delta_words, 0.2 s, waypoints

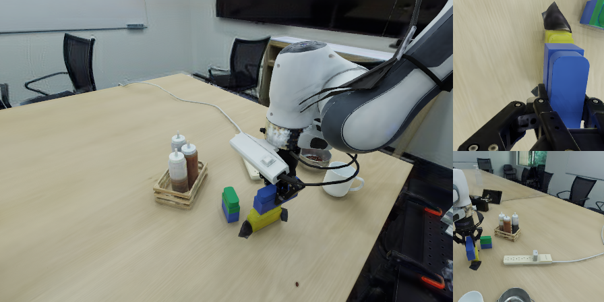R 135 402 387, 2 100 0, -52 1 85, 31. Camera 505, 2 57 82, 100 -4 0

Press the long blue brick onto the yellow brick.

R left 12 down 2 cw 1 tipleft 1 close 31
